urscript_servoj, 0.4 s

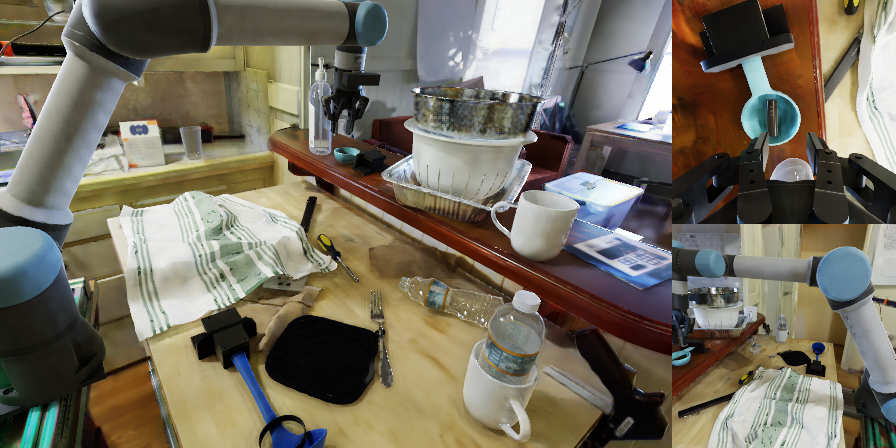R joints -177 -57 55 -89 -83 101, 721 198 257, 1 12 -99, -99 15 1, 35. Camera 117 -603 472, 53 71 -45, 81 -58 4
servoj([-3.0930, -0.9887, 0.9649, -1.5587, -1.4523, 1.7707])
rq_move(149)

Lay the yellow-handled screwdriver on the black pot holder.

servoj([-3.0841, -1.1988, 1.0858, -1.4573, -1.5672, 1.7800])
rq_move(146)
